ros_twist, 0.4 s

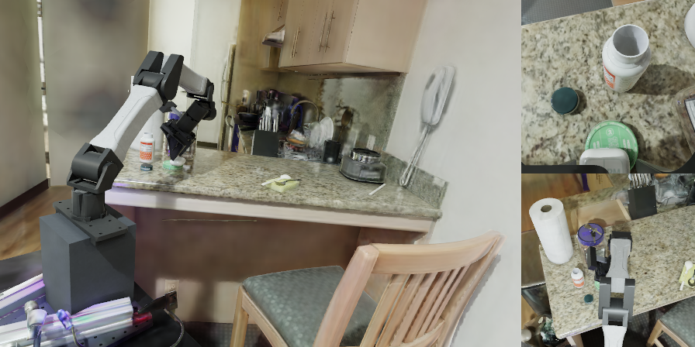R 401 205 49, -29 46 -84, 86 51 -2, 67. Camera -302 -637 351, 79 54 -29, 60 -79 15

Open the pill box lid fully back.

twist: {linear: {x: 0.001, y: 0.002, z: 0.001}, angular: {x: 0.00, y: 0.00, z: -0.01}}
gripper: {position: 0.068}
